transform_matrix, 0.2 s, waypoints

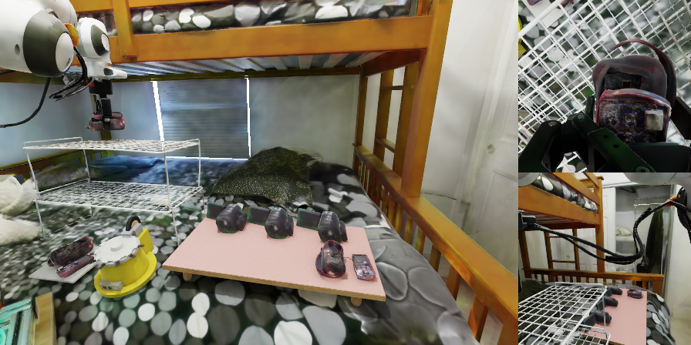R 334 612 401, -5 -4 -100, -3 100 -4, 72. Camera 217 -471 509, 57 77 -30, 80 -60 -2
matrix: -0.998 -0.033 -0.055 0.334 -0.030 0.999 -0.040 0.612 0.056 -0.038 -0.998 0.401; gripper: 0.072

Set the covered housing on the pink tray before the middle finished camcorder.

matrix: -0.998 -0.030 -0.049 0.341 -0.028 0.999 -0.043 0.588 0.050 -0.041 -0.998 0.420; gripper: 0.032
